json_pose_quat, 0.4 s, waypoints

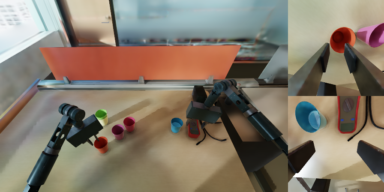R 581 -278 155, 3 13 -99, -17 -98 -13, 80. L 486 282 138, 9 -12 -99, 63 -76 15, 28. Base. Camera 104 1 809, 74 2 -67, 1 -100 -1
{"right": {"position": [0.581, -0.278, 0.155], "rotation": [0.067, -0.994, 0.087, -0.007], "gripper": 0.080}, "left": {"position": [0.486, 0.282, 0.138], "rotation": [0.070, 0.939, 0.337, 0.023], "gripper": 0.028}, "base": [0.000, 0.000, 0.000]}

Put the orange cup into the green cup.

{"left": {"position": [0.483, 0.288, 0.099], "rotation": [0.070, 0.938, 0.338, 0.023]}}
